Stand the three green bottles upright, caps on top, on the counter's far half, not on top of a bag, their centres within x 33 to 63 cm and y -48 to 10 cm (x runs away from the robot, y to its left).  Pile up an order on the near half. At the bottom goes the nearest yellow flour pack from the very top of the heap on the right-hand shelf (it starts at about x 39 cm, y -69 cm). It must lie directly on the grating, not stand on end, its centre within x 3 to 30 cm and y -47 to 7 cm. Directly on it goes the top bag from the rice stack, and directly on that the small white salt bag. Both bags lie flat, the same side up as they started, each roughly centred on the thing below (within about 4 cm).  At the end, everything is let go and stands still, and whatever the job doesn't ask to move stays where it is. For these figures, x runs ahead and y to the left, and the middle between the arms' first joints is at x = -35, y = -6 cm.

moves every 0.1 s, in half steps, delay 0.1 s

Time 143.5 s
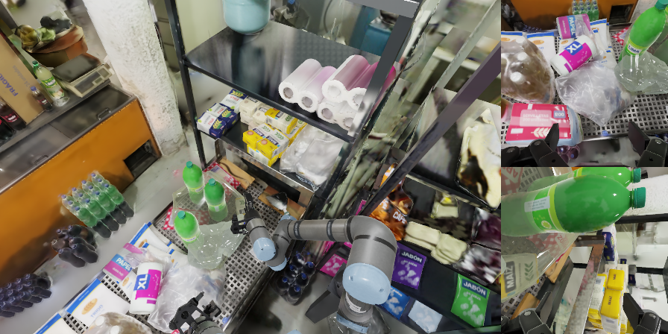C554 R494763403476537590499407537088 L455734278463587532566501575088

R521296502519502515500
R557210488526504522500
R551270488522504518500
R607150466531508528500
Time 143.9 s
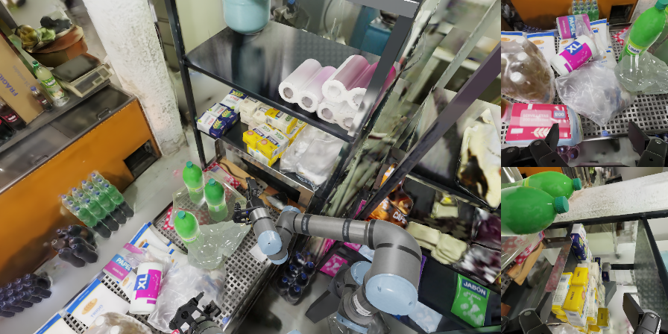C554 R497732403475525593506404528088 L455734278463587532566501575088

R595218470526508522500
R579286473519506518500
R636216447527508524500
R612278456521506519500
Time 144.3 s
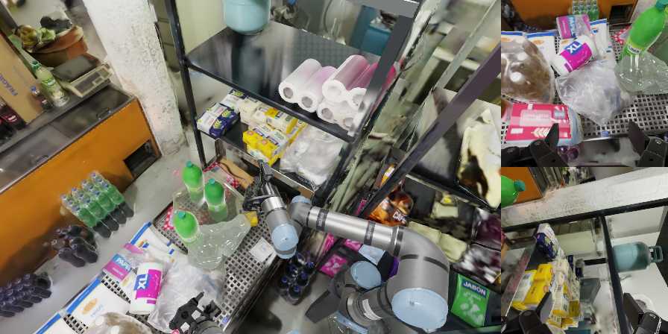C554 R508698400476513596516403517088 L455734278463587532566501575088

R593324462516506515500
R660254434523508522500
R631306444519508518500
R713234409526512525500
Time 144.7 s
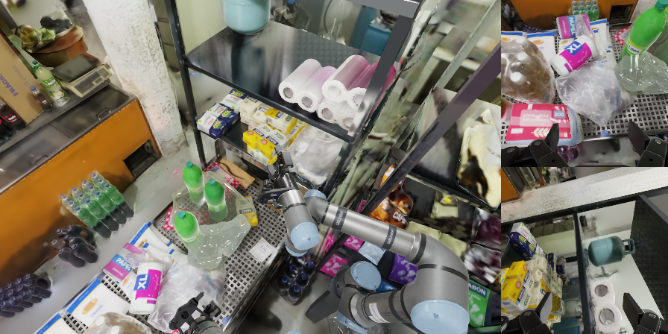C554 R519676396477504597523403509088 L455734278463587532566501575088

R675292425519510521500
R637346441515508516500
R684324419518508519500
R644368435514506515500
